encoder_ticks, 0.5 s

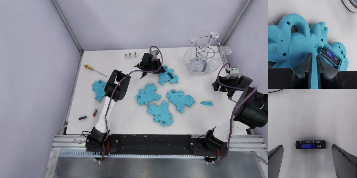R joints -32 97 39 23 -31 -19, 384 -442 50, 86 9 -50, 9 -100 -1, 70. L joints -30 140 100 10 26 -33, 499 -82 46, 46 -77 -44, -41 -63 66, 7. Camera -152 50 934, 48 8 -87, 4 -100 -6
1689,3153,2495,2311,1694,1830,70,1708,3638,3188,2164,2340,1671,7

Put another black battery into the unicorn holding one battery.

1685,3175,2494,2359,1685,1835,70,1709,3655,3184,2130,2335,1680,7
